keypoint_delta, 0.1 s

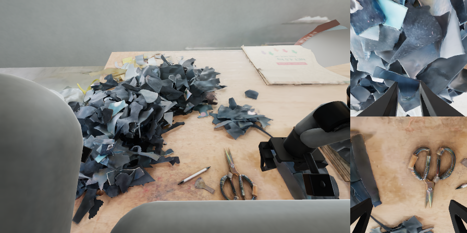R 286 434 229, 0 100 -1, -100 0 0, 89. L -346 503 315, 2 96 27, -29 27 -92, 25. Base. Camera 628, 0 72 70, 100 0 0

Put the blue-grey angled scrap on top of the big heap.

R500500500500500500500500500 L519494527511493525498505479
